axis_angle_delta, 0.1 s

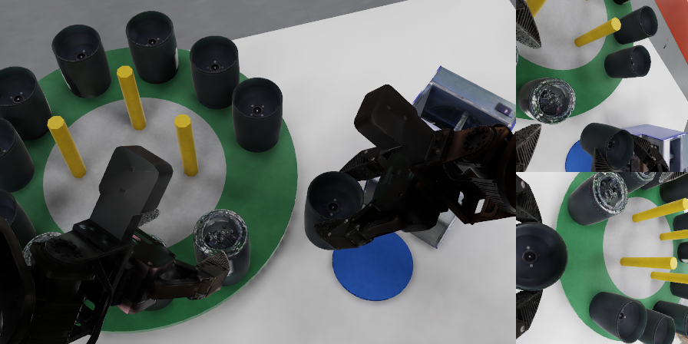R 476 -136 108, 36 53 -77, 82 -57 -1, 69. L 449 34 142, 49 -47 -73, -70 -72 -1, 86. Camera 122 13 838, 49 -9 -87, -17 -98 0

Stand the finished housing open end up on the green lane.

right position: 0.9 0.7 0.3; rotation: -0.16 -0.60 0.78 1.1; gripper: 4.6
left position: -0.4 0.3 0.0; rotation: 0.34 -0.03 -0.94 3.5; gripper: 8.6
